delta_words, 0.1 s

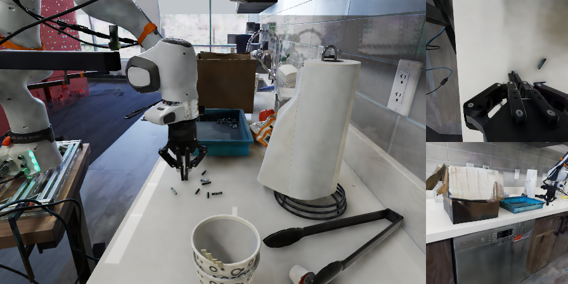R -78 367 629, 0 100 0, 100 0 0, 7. Camera 380, 0 39 92, 100 0 0

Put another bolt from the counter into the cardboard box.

R right 1 near 2 tipaway 0 close 7
